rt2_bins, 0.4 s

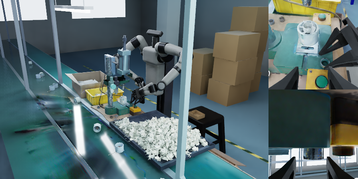R 294 112 76, 80 25 -54, -30 95 -1, 36. L 325 188 180, 1 -88 -47, -100 -1 0, 35. Camera 1281 1545 823, -54 -77 -34, -82 57 0

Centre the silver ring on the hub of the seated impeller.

0 129 128 123 128 128 128 154 128 128 128 128 128 128 152
